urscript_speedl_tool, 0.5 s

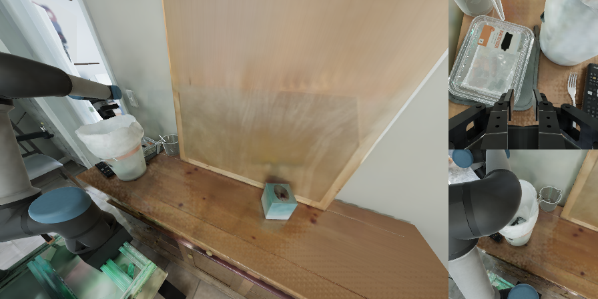R -680 458 802, 42 88 -21, -32 -7 -94, 24. Camera 639, 3 58 81, 100 -5 0

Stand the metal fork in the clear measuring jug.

speedl(in_tool([-0.236, 0.158, 0.039, -0.04, 0.61, 0.17]), a=5)
rq_move(185)
